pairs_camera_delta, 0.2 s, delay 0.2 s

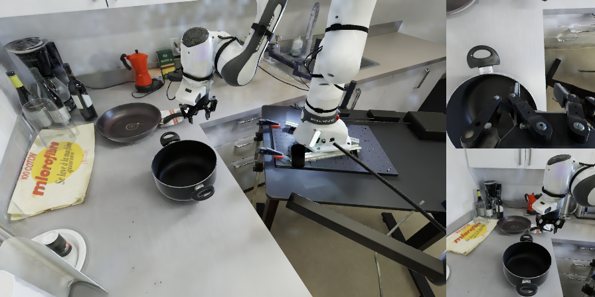R -92 -112 865, -7 52 85, 93 -28 24, 60. Camera 1136, 0 -73 -68

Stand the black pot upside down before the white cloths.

position x=-19 y=+19 z=-59 rotation rx=+0.1 ry=-3.5 rz=-2.8 grip=+6
